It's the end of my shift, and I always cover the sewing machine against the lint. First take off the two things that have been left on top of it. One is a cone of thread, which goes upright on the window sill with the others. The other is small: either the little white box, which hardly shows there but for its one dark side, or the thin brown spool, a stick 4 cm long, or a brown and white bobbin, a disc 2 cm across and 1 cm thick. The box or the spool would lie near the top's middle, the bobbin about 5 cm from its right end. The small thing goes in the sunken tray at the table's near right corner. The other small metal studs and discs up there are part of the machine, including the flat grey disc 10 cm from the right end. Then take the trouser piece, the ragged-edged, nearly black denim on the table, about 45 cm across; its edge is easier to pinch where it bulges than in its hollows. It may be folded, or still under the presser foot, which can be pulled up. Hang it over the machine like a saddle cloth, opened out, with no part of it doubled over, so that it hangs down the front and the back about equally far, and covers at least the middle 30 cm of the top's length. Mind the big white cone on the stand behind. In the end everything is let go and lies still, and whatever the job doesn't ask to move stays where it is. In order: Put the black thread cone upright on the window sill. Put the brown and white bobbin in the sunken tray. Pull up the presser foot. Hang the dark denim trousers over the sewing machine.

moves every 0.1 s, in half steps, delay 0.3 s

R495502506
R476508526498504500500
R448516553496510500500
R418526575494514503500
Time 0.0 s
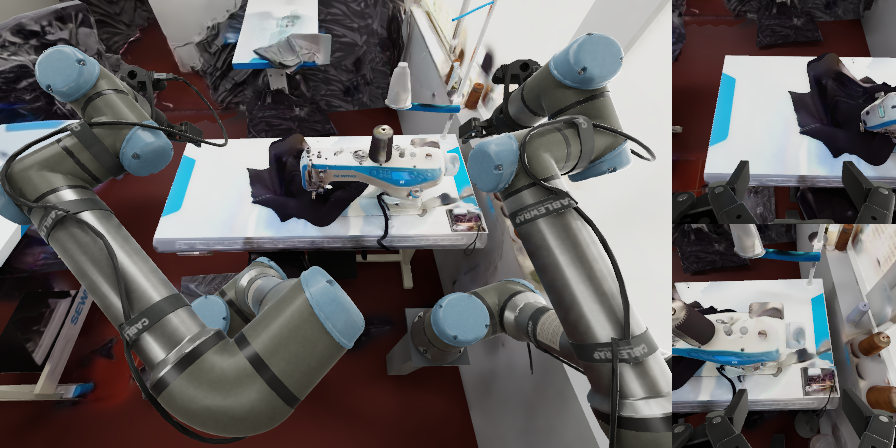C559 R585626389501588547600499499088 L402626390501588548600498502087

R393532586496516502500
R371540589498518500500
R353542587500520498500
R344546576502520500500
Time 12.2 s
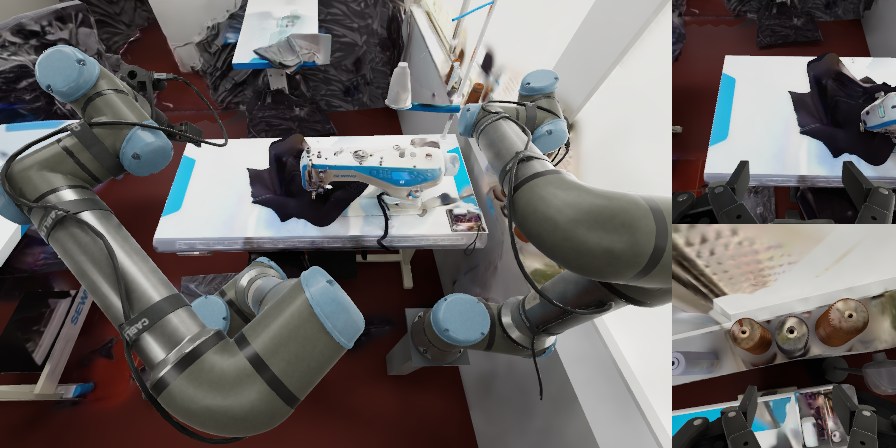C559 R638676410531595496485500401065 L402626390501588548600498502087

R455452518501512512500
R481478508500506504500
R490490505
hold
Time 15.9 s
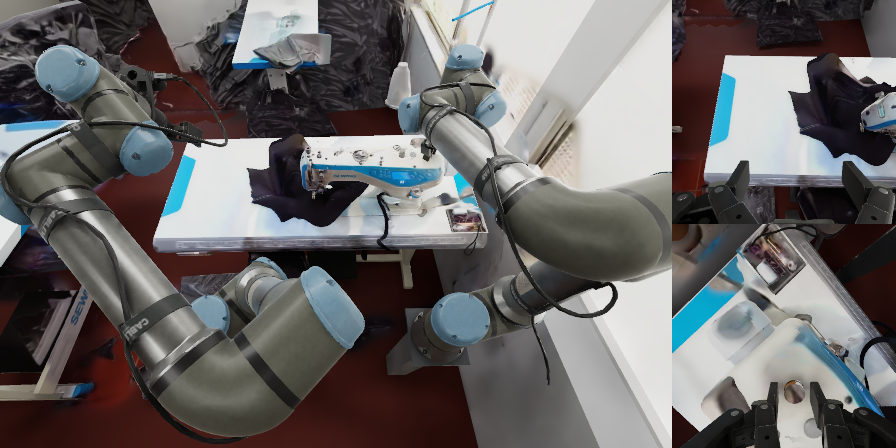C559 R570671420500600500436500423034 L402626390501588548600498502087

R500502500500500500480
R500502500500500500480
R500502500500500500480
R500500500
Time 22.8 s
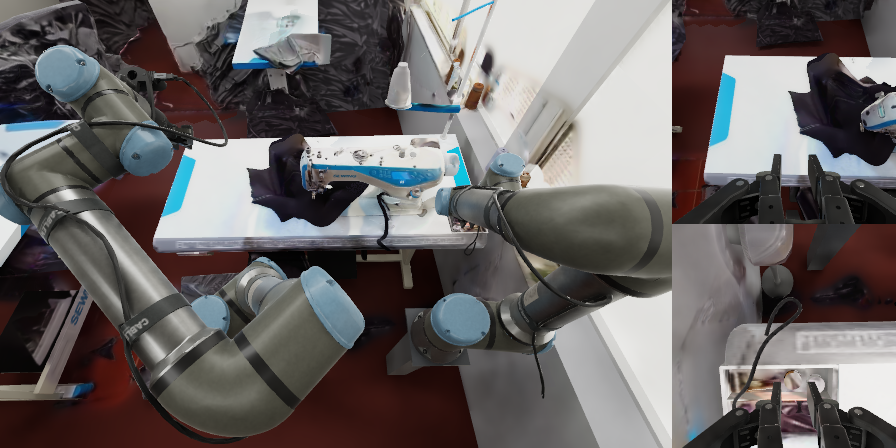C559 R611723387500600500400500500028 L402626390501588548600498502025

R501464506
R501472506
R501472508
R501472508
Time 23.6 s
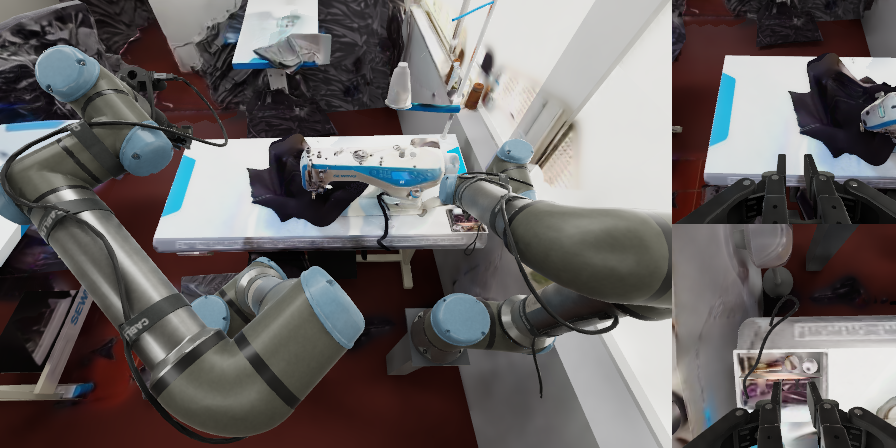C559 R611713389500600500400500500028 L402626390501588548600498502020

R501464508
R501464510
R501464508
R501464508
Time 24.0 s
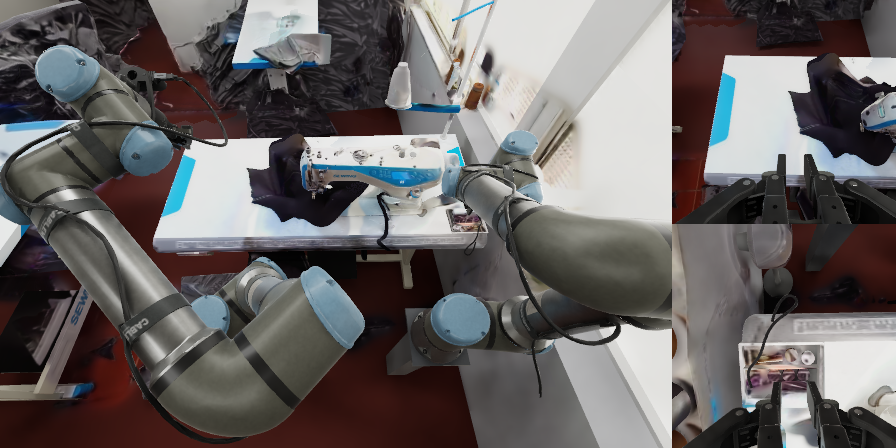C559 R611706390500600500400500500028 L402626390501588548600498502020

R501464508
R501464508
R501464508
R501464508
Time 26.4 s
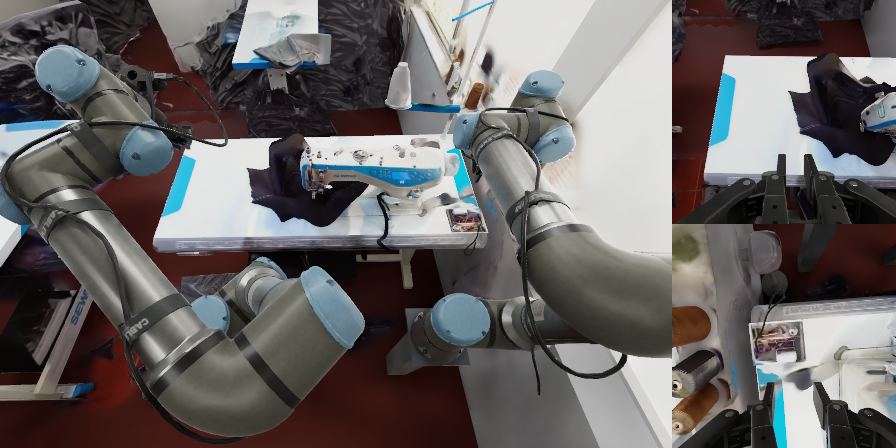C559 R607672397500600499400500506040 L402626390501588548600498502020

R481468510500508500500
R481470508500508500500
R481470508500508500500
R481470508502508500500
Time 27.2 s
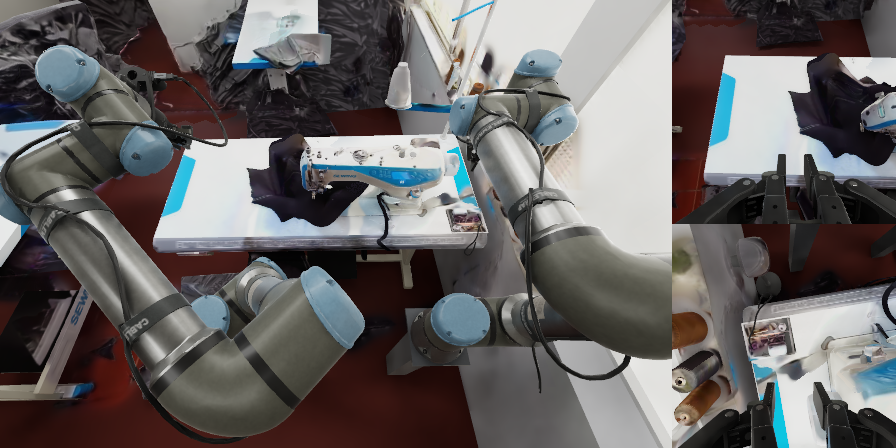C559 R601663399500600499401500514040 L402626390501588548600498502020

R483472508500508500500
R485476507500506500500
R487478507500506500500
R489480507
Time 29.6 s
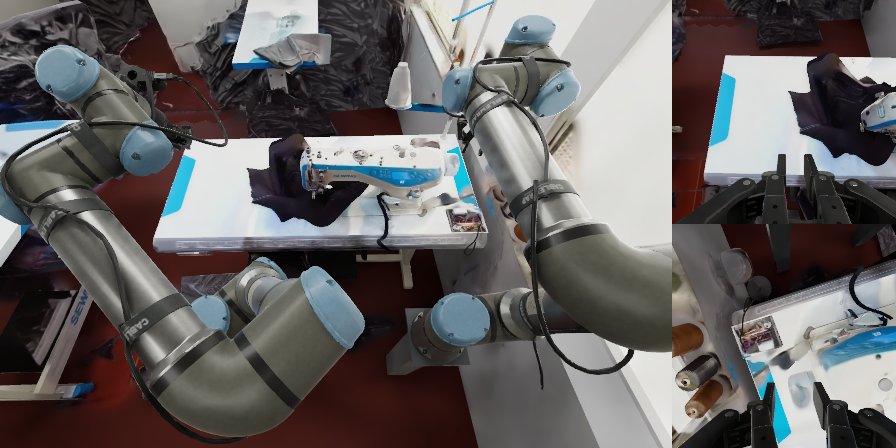C559 R592649403500600500404501529040 L402626390501588548600498502020

R496492502
R496494500
R498496500
R498496500
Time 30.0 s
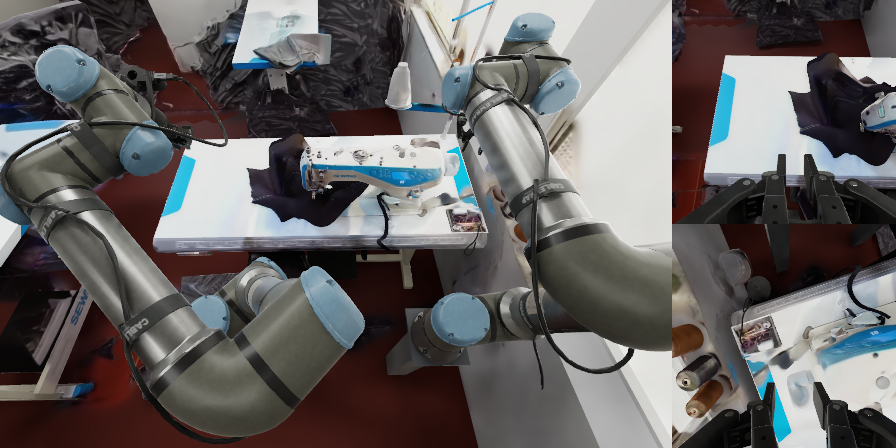C559 R591648403500600500405501530040 L402626390501588548600498502020

R500496500
R500496500
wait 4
L500504504500502500500
L503514516500510498500
L509530535498522496500
L515548555497534492500
L522566568497544490500
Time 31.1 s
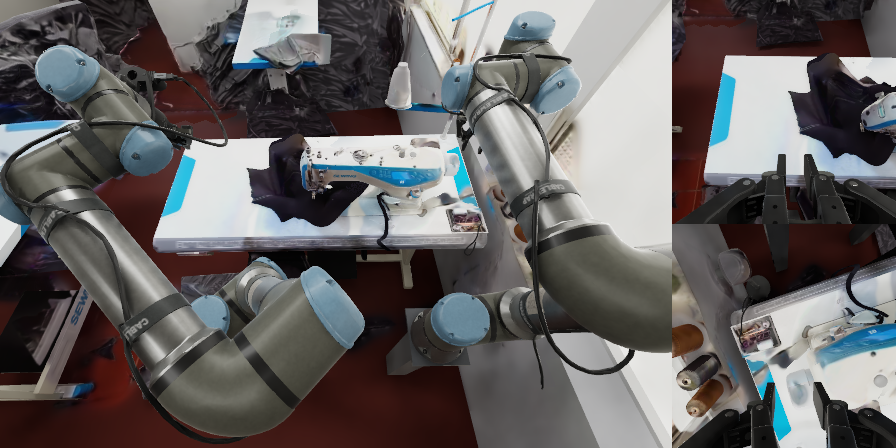C559 R591648403501600500405500530040 L402627390501588548600498501020

L531582578499554488500
L543596585501560486500
L554608588505566484500
L566620587508568481500
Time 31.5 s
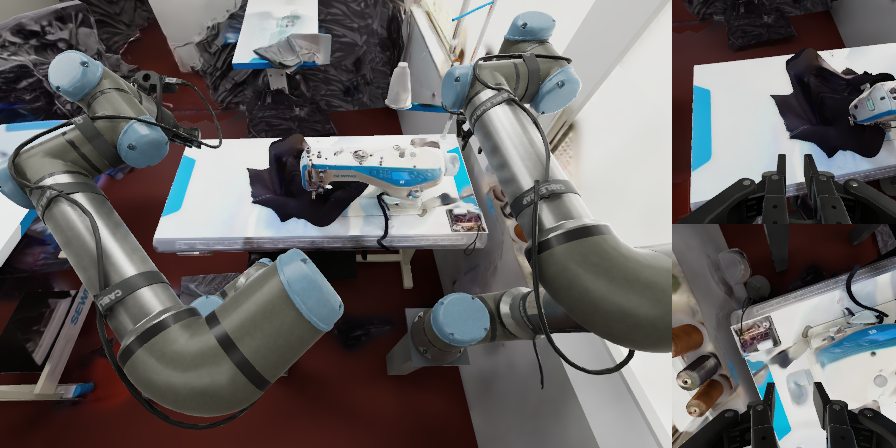C559 R591648403501600500405500530040 L405636400516588545598494479020

L577628582512568479500
L591636574514568477500
L598640564516566477500
L605642551520564474500
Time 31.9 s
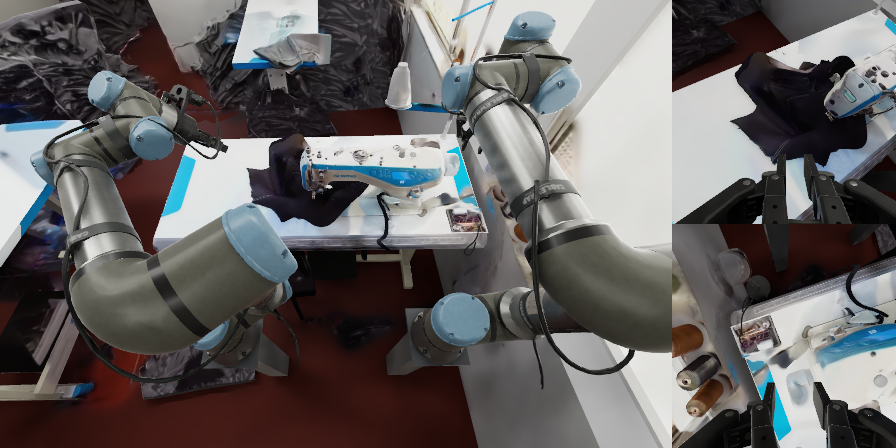C559 R591648403501600500405500530040 L415655416542583536580486441020

L608638537522558472500
L610634523522552472500
L607626511522546474500
L602618501520540474500
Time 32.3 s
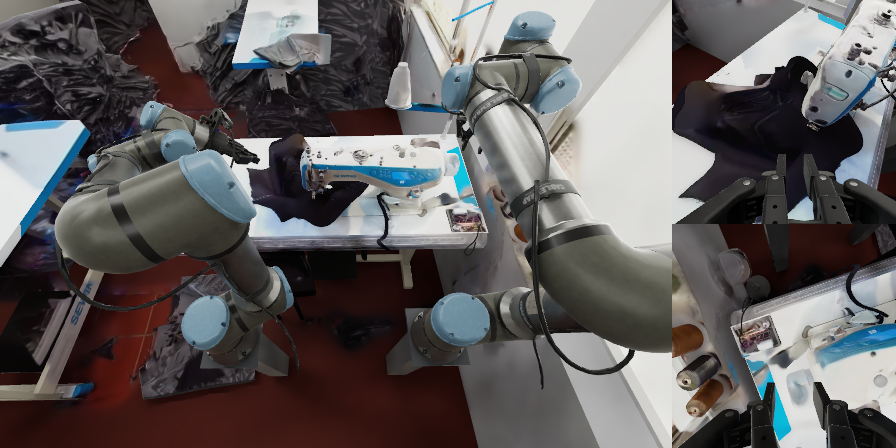C559 R591648403501600500405500530040 L433681427566572522546484413020

L592604494520534476500
L579590489516526479500
L565572486515520483500
L549554488511514487500
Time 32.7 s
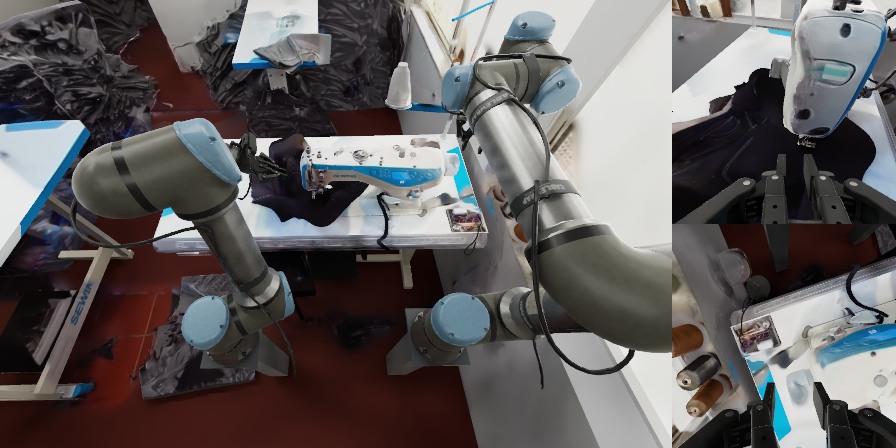C559 R591648403501600500405500530040 L452703429582557510517492402020

L531532491507508493500
L514514495
L504504498
hold
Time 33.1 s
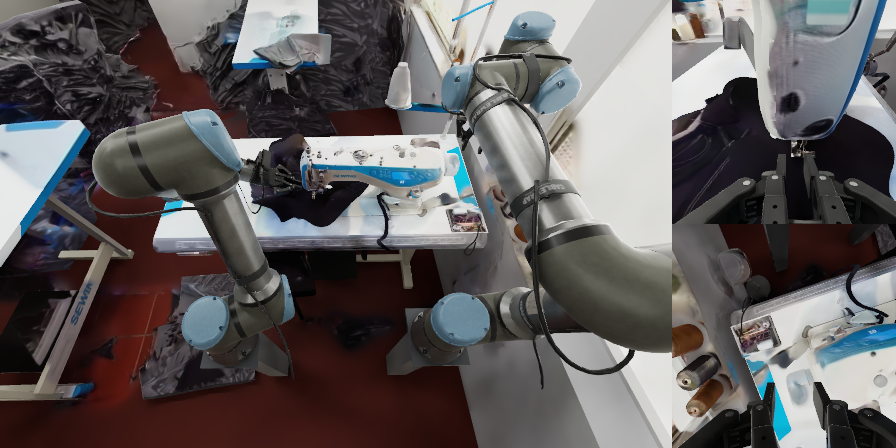C559 R591648403501600500405500530040 L462715428588548504505499400020

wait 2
L502502500
L504502500
L506504499
L506504499
L504504502
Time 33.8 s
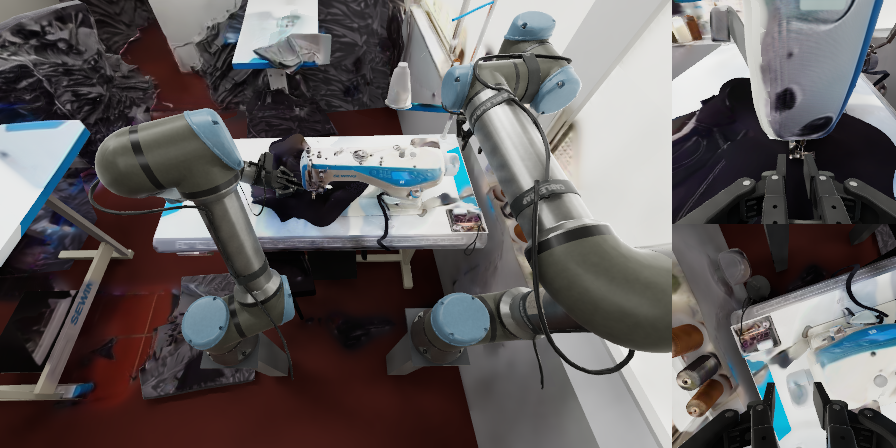C559 R591648403501600500405500530040 L464717427588547504504500400020

L504502502
L504502500
L506502501
L506502499
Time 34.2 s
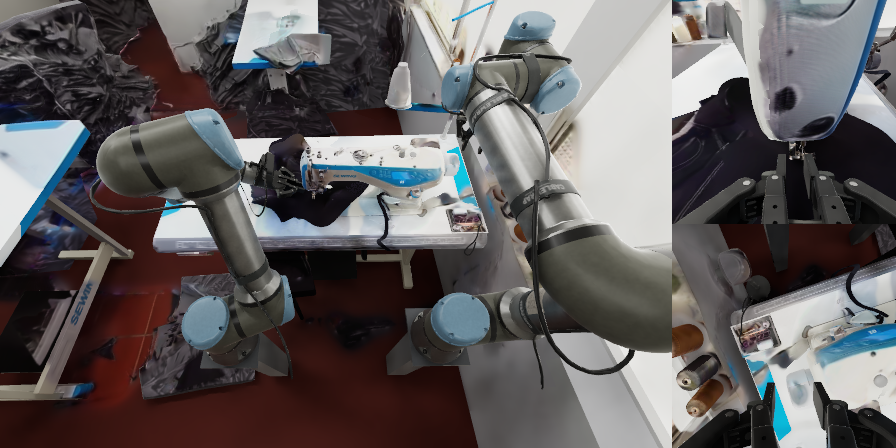C559 R591648403501600500405500530040 L465717427588547504504500400020

L506502499
L504502500
L504502502
L504504502
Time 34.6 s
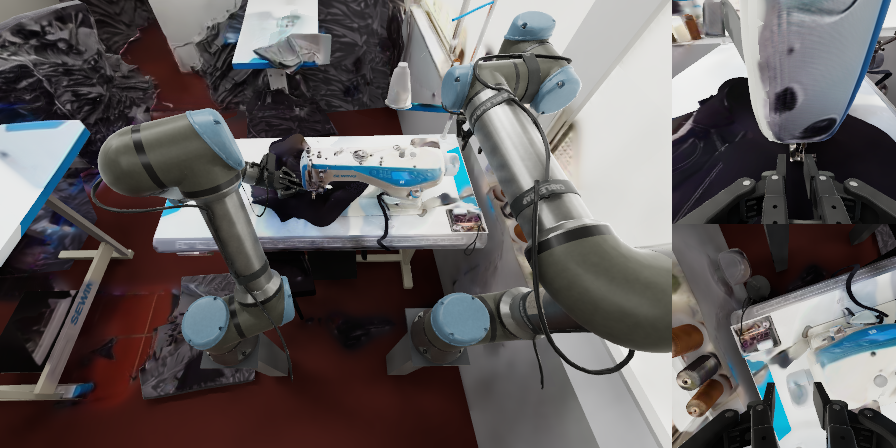C559 R591648403501600500405500530040 L466718427588547504504500400020

L506502499
L506502499
L506502499
L504502502
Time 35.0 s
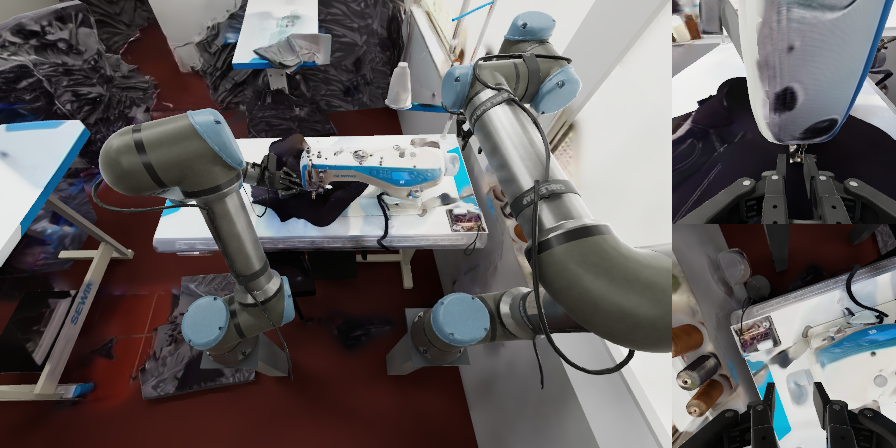C559 R591648403501600500405500530040 L467718427588547504504500400020

L504502500
L504502500
L506502499
L506502501
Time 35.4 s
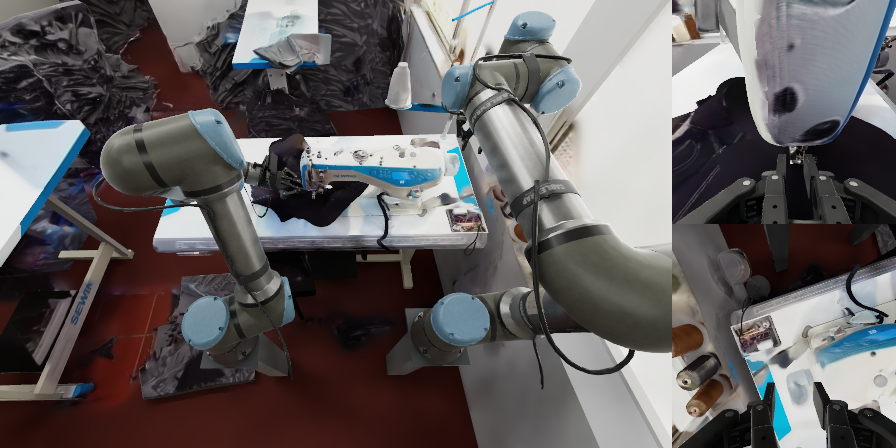C559 R591648403501600500405500530040 L468719427588547504504500400020

L506502499
L504502500
L506502499
L506502501
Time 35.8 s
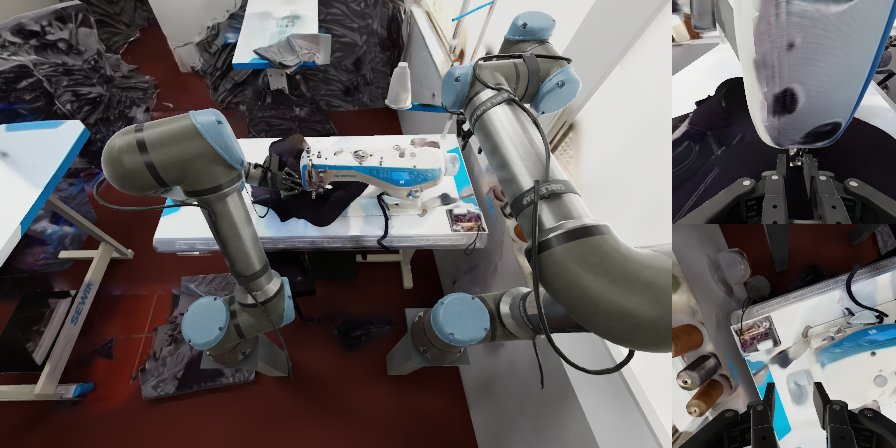C559 R591648403501600500405500530040 L469719427588547504504500400020

L506502501
hold
L504502500
L504502500
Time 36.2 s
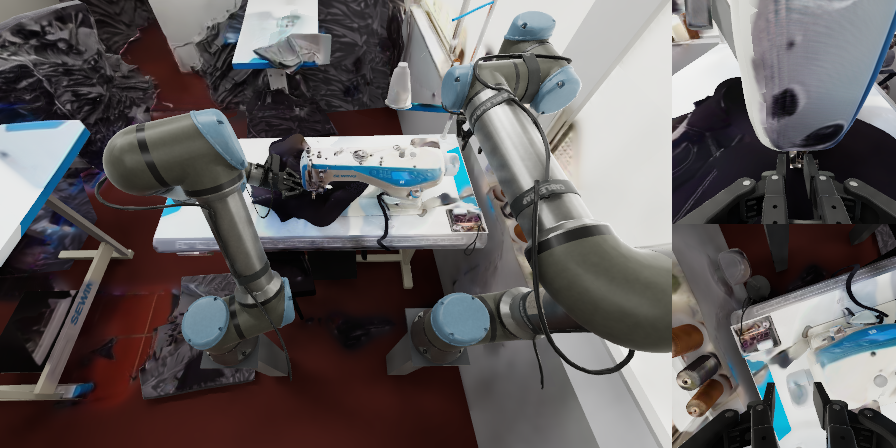C559 R591648403501600500405500530040 L469719427588547504504500400020

L506502499
L506502501
L506502501
L506502499
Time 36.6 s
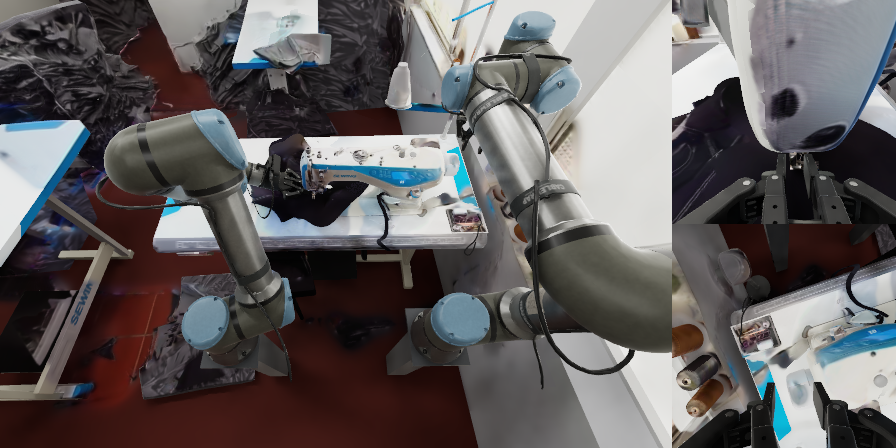C559 R591648403501600500405500530040 L470720427588547504504500400020

L504500500
L504500500
L504500502
L506502501
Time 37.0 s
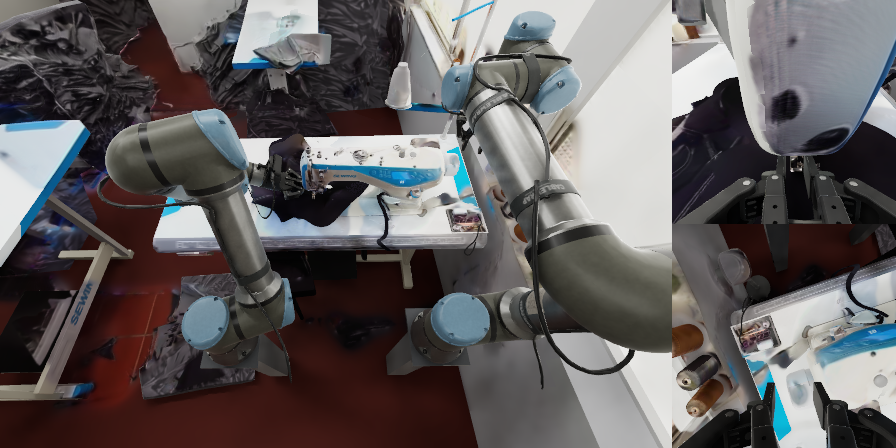C559 R591648403501600500405500530040 L471720427588547504504500400020

L506502501
L506502499
L506502499
L506502499
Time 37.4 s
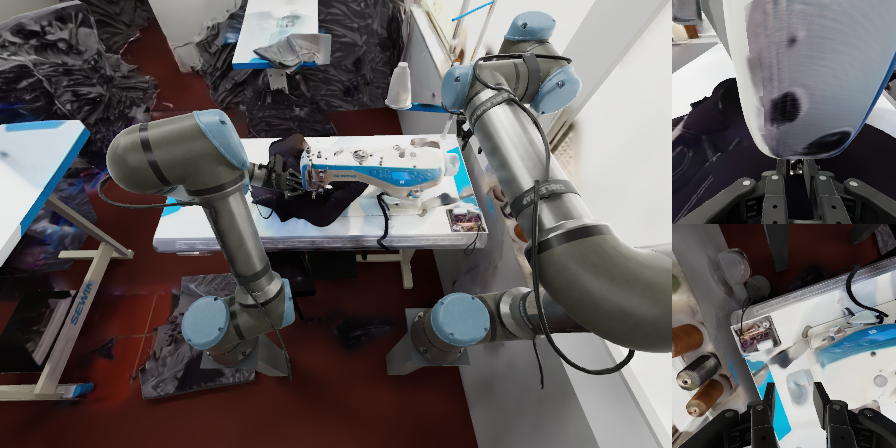C559 R591648403501600500405500530040 L472720427588547504504500400020

L506502501
L506500499
L506500499
L504500500
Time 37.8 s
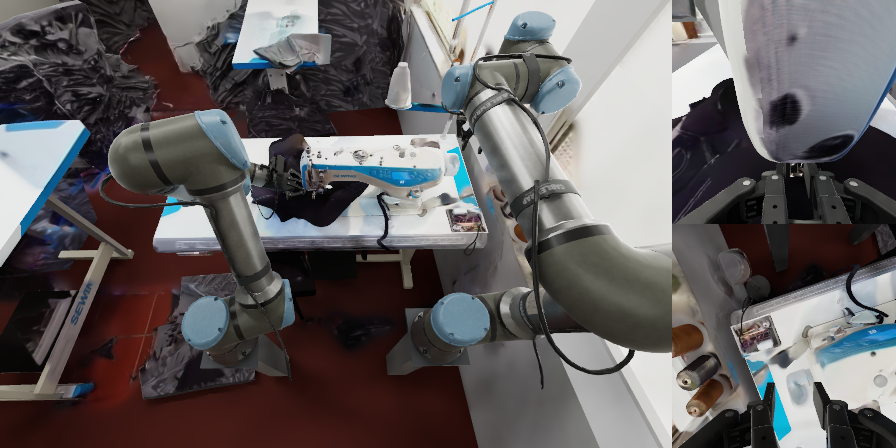C559 R591648403501600500405500530040 L473721427588547504504500400020

L504500502
L506502501
L504502502
L502500500500500500479
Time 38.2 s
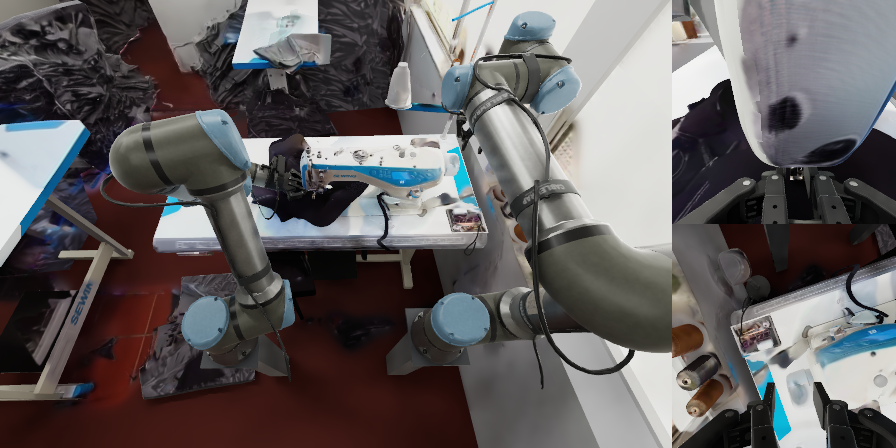C559 R591648403501600500405500530040 L474721427588547504504500400020

L500500500500500500479
L500500500500500500480
L500498502500500500487
L500498502500500500487
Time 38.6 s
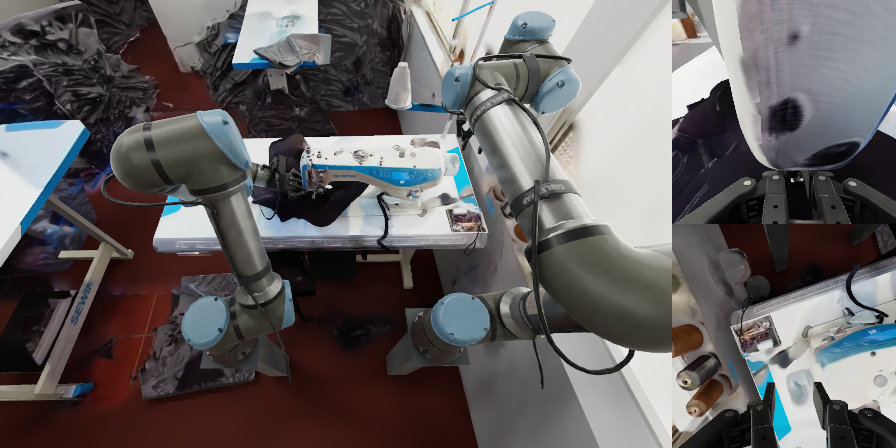C559 R591648403501600500405500530040 L474721427588547503504500400016

L500498502500500500487
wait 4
L500496502
L500496502
L500494502
L500492502
L500492502
L500492502
L500492502
L500492502
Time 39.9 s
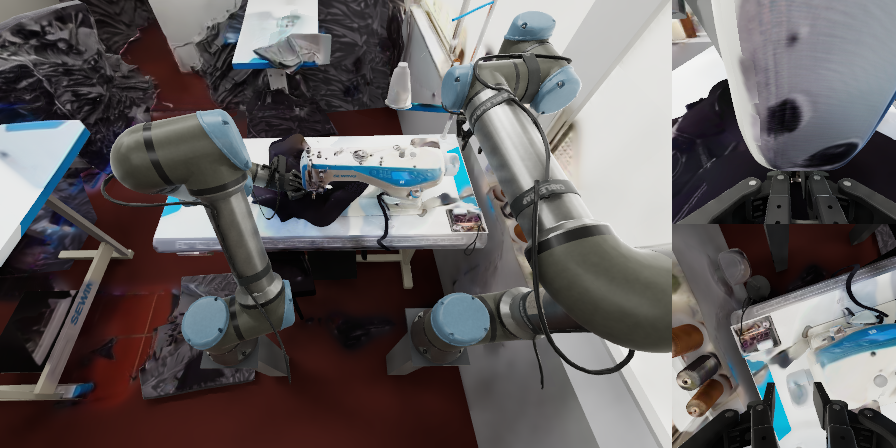C559 R591648403501600500405500530040 L474721427588547503504499400013

L500494502
L500494502
L500496502
L500496502
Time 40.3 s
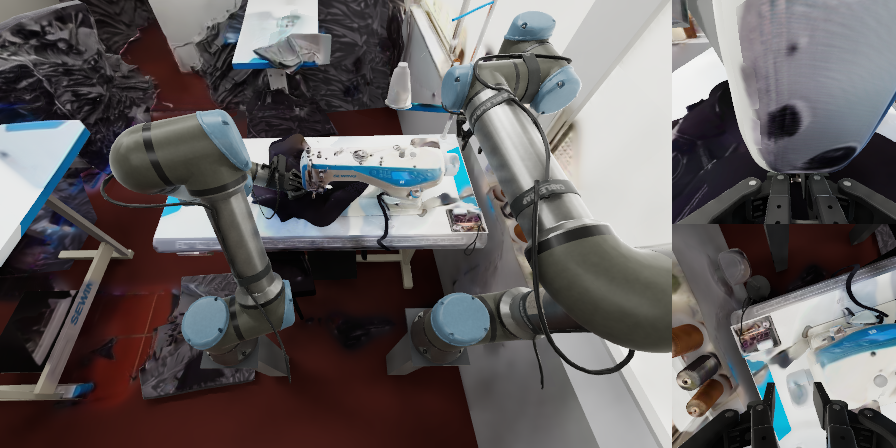C559 R591648403501600500405500530040 L474720427588547503504499400013

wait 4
L500498502502500500514
L500498502502500500508
L500498502502500500508
hold
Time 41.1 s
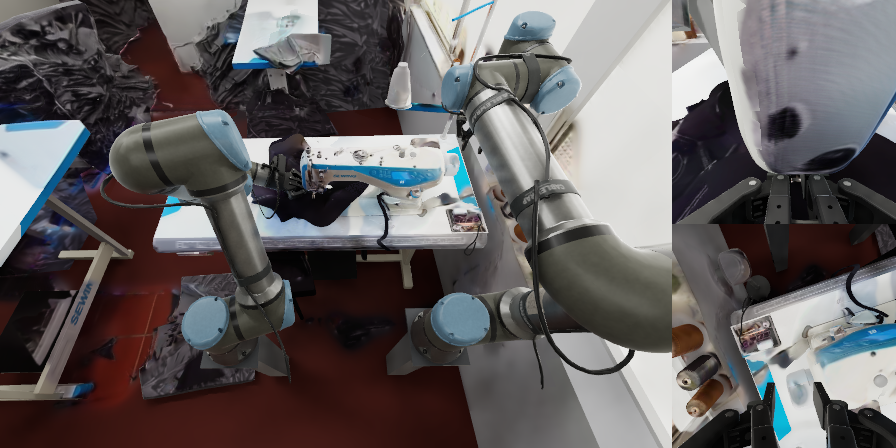C559 R591648403501600500405500530040 L474720427588547503504499400013

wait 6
L488496499
L476492500
L478492500
L478490502
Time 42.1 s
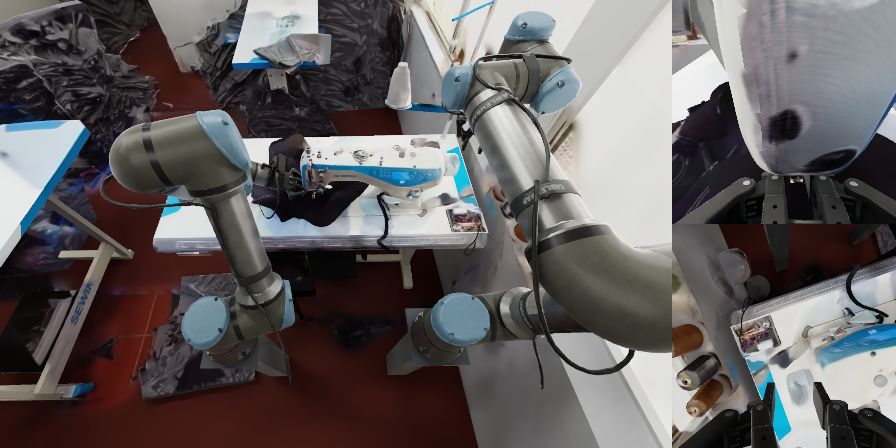C559 R591648403501600500405500530040 L474720427588547503504500400020

L476490502
L468486503
L472488502
L456472502501498506519
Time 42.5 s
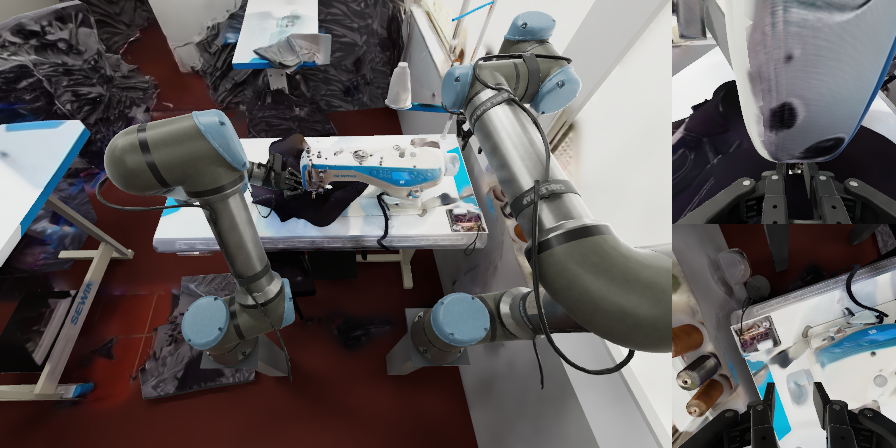C559 R591648403501600500405500530040 L471718427588547503504500400020

L436460504501496512519
L424448505502494518518
L426450504500494520505
L456466504499496514500
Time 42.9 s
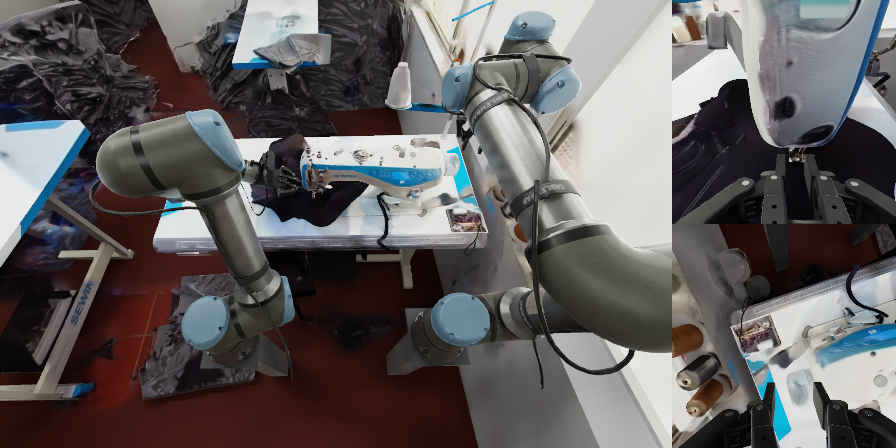C559 R591648403501600500405500530040 L464715427587549504504500400028

L480484504
hold
hold
hold
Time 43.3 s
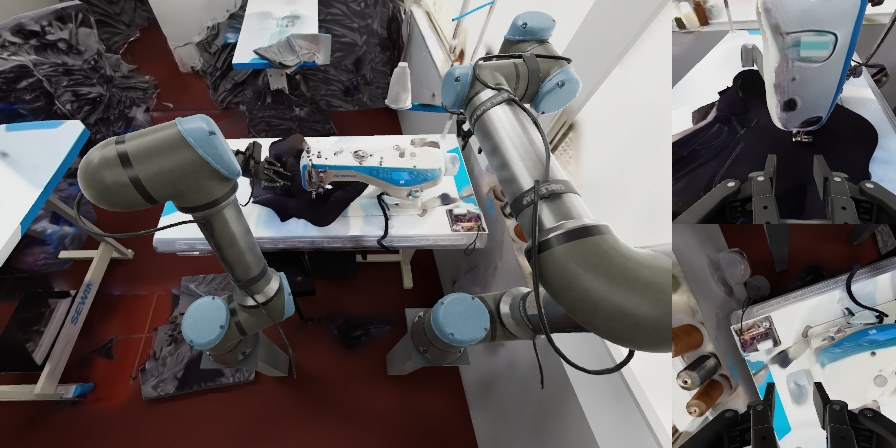C559 R591648403501600500405500530040 L453707427582557506507501400040

L498502504
L495506508494500503500
L489510517489498507500
L484516525481496512500
L479520534477492516500
L474524542473490518500
L468526549470486523500
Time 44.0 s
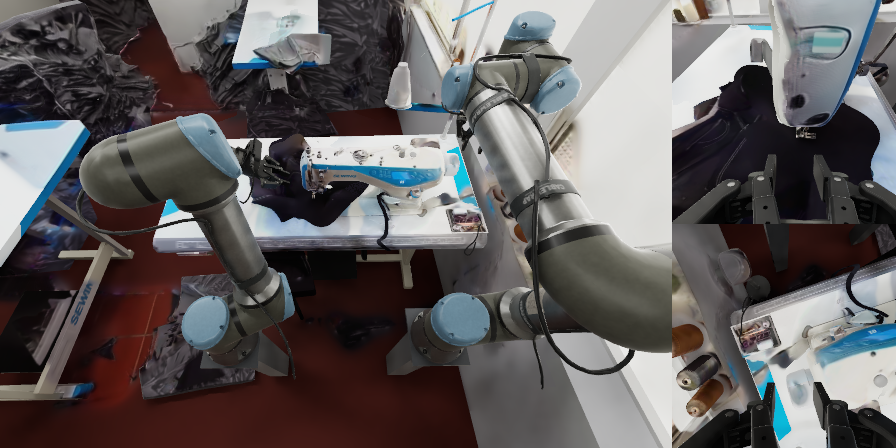C559 R591648403501600500405500530040 L452708430580560504508497400040

L465528559468484527500
L462528566469480531500
L460530572469476533500
L458530576469472535500
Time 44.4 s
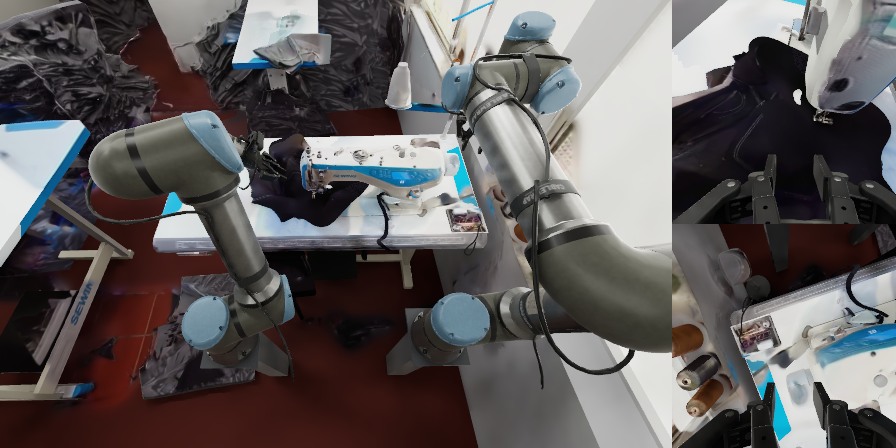C559 R591648403501600500405500530040 L448711437573568500515484402040

L459528584471470539500
L459524586475468538500
L459522588479464540500
L459520588481462540500
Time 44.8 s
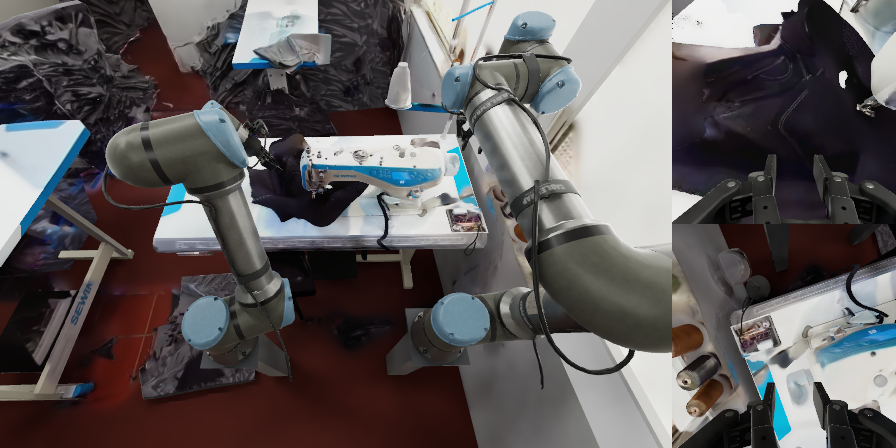C559 R591648403501600500405500530040 L439717451556583494536469412040

L463516587485460539500
L467510585489460537500
L471508581495460535500
L475504578497462532500
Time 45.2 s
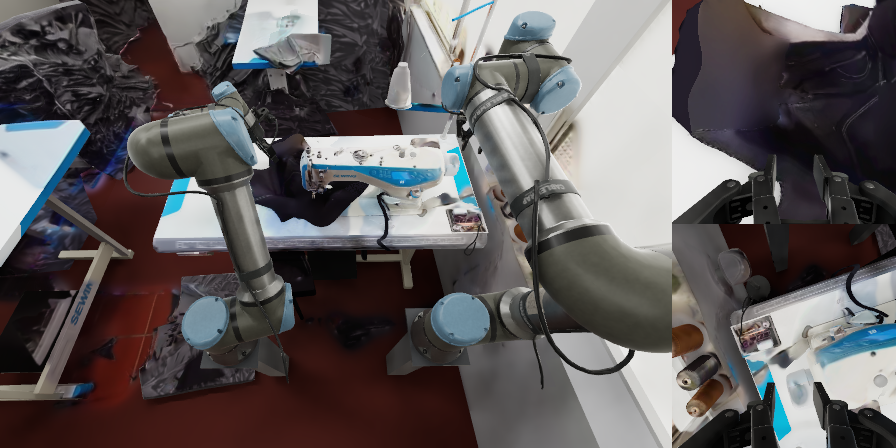C559 R591648403501600500405500530040 L432720468535593493563471428040

L478504570501466530500
L483500564502468526500
L486500551504472522500
L490498543503476516500
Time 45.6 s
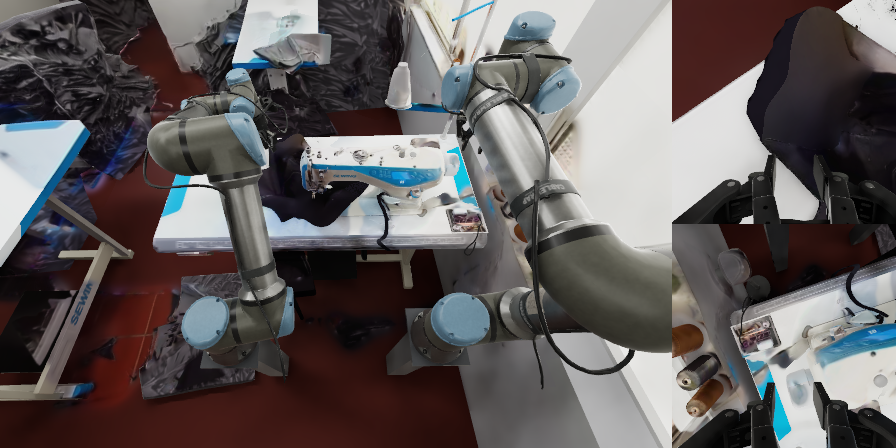C559 R591648403501600500405500530040 L426721483515599496583485447040

L493500531501484512500
L496500518501490508500
L499502506
hold
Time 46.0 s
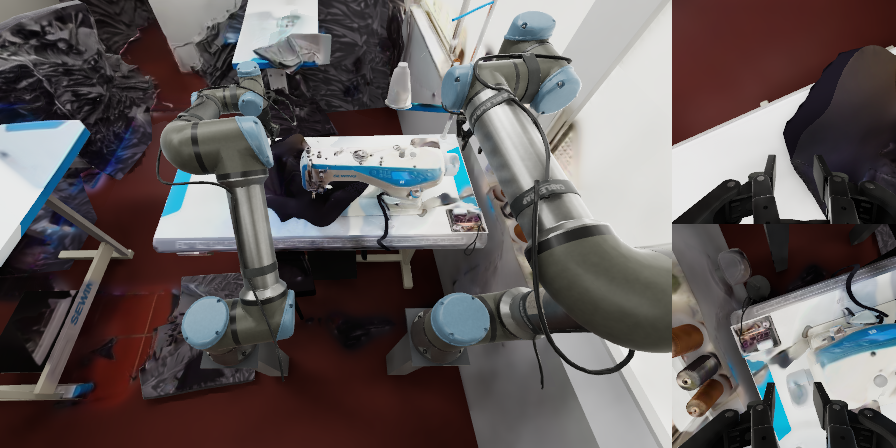C559 R591648403501600500405500530040 L424720492503600500592498462040

L500504498
hold
hold
hold
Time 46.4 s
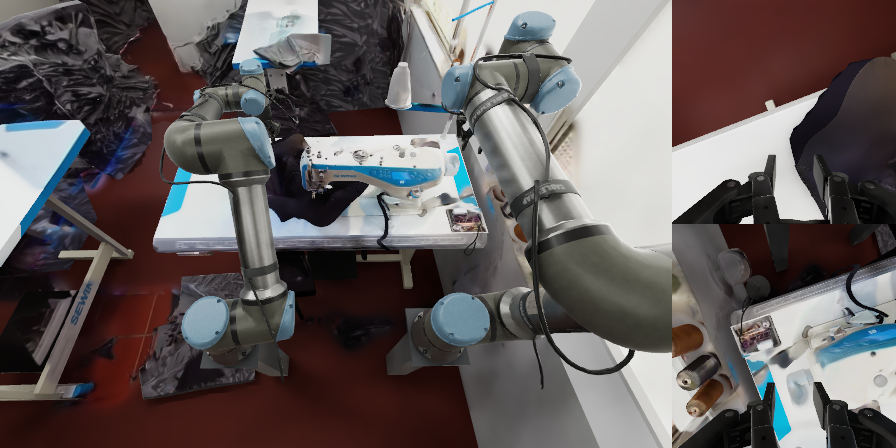C559 R591648403501600500405500530040 L424720494500600500594500465040

hold
L502514500
L502528500
L504538498
L502528498
L502520498
L500514500
L500514500
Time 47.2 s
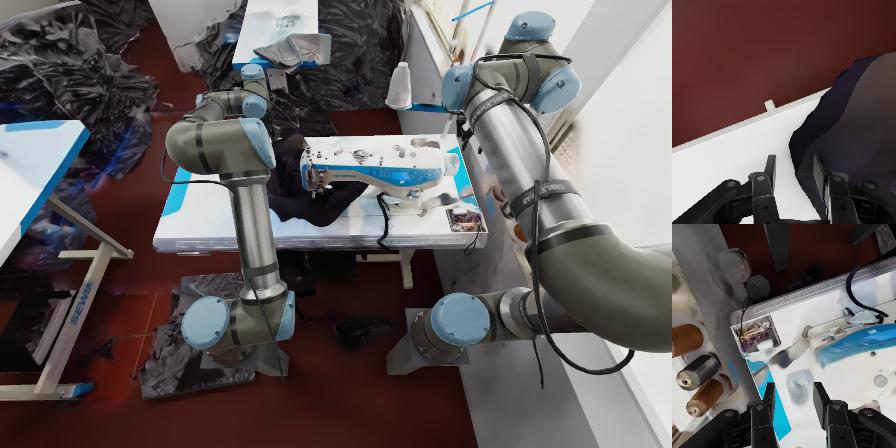C559 R591648403501600500405500530040 L424724494500600500594500465040

L500512500
L500508500500500500460
L500506498500500500460
L500506498498500500461
